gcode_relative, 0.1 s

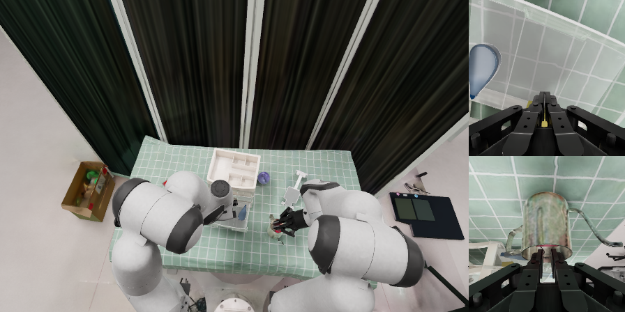R 313 -184 88, -3 71 -71, -100 -4 1, 11. L 393 56 43, 19 -2 -98, -23 97 -6, 1. Camera -89 -6 1210, 56 3 -83, 8 -100 2

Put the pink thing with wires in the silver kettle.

T1 G91 G1 X-0.1 Y-0.4 Z-0.2 A0.0 B0.0 C0.0 S2.5
T2 G91 G1 X0.0 Y0.0 Z0.0 A0.0 B0.0 C0.0 S16.4
